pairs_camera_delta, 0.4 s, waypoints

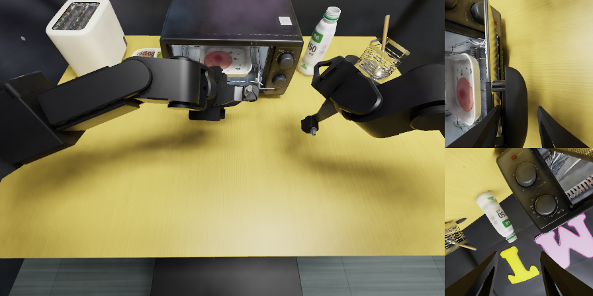R 228 -164 435, -7 -66 75, -82 -39 -42, 49. L -3 -112 466, 36 -8 93, -6 99 10, 44. Base. Camera 470, 1 -50 -87

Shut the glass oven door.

R: position x=-26 y=-2 z=+10 rotation rx=+7.4 ry=+10.1 rz=-7.7 grip=+1 | L: position x=+4 y=-57 z=-10 rotation rx=-11.8 ry=+0.2 rz=+0.4 grip=+6 | base forward=+0 left=+0 turn_left=+0.0
